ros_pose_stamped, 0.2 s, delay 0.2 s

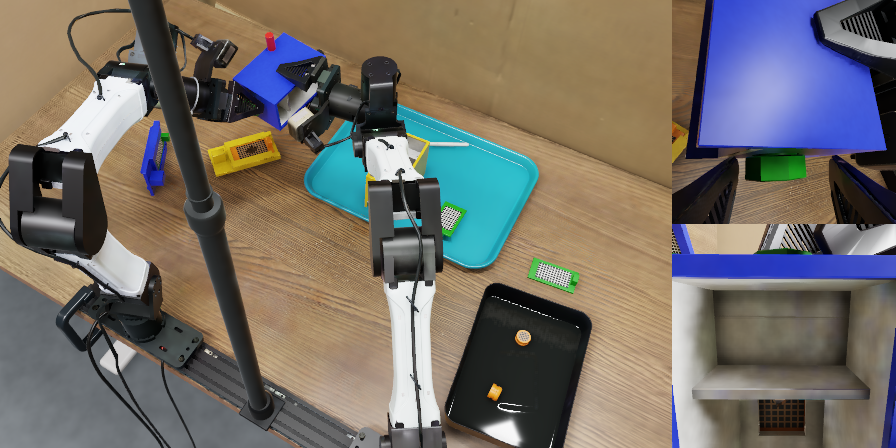R 428 228 245, -10 100 -1, -9 0 100, 70. L 351 255 246, 67 -51 -55, -20 -83 53, 53. Camera -259 -285 1067, 48 29 -83, 51 -86 -1
right_pose: {position: {x: 0.4281, y: 0.2278, z: 0.2449}, orientation: {x: 0.068, y: -0.709, z: -0.702, w: 0.002}}
right_gripper: {position: 0.0703}
left_pose: {position: {x: 0.3510, y: 0.2551, z: 0.2461}, orientation: {x: 0.879, y: 0.012, z: 0.375, w: 0.295}}
left_gripper: {position: 0.0529}

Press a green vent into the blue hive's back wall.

right_pose: {position: {x: 0.4039, y: 0.2368, z: 0.2435}, orientation: {x: 0.095, y: -0.707, z: -0.699, w: 0.036}}
right_gripper: {position: 0.0284}
left_pose: {position: {x: 0.3483, y: 0.2606, z: 0.2616}, orientation: {x: 0.875, y: 0.002, z: 0.393, w: 0.283}}
left_gripper: {position: 0.0538}
